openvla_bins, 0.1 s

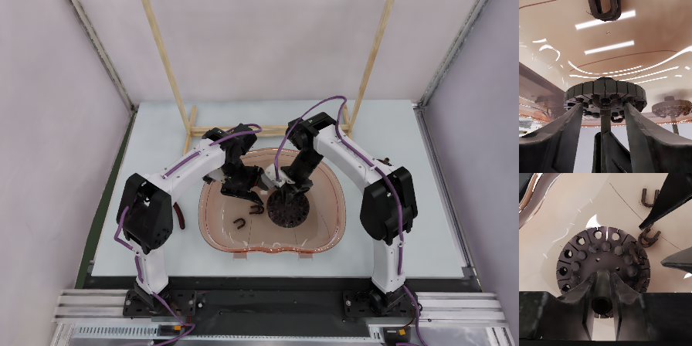R 77 72 911, -48 77 42, -64 -64 44, 15. L 2 63 947, 30 57 77, 30 -82 49, 43. Camera 976, -4 -52 -85

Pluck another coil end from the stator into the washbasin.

128 128 128 128 128 128 0 128 128 128 128 128 128 127
